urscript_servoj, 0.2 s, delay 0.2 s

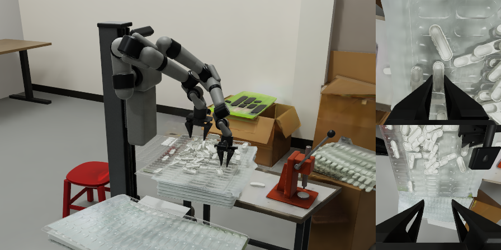R joints -101 50 -104 -114 34 41 -51, 330 -148 269, -9 -2 -100, 100 5 -9, 59. L joints -53 24 -78 -88 21 40 -33, 415 -11 90, 2 -34 -94, -100 -7 0, 23. Camera 872 -1632 899, -35 87 -34, 93 37 0
servoj([-1.7711, 0.8658, -1.8116, -1.9869, 0.5922, 0.7199, -0.8924]) # right
rq_move(89) # right
servoj([-0.9180, 0.4191, -1.3575, -1.5417, 0.3733, 0.7053, -0.5727]) # left
rq_move(191) # left

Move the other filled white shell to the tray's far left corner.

rq_move(85) # right
servoj([-0.9525, 0.4579, -1.3569, -1.6039, 0.4017, 0.7268, -0.5780]) # left
rq_move(212) # left
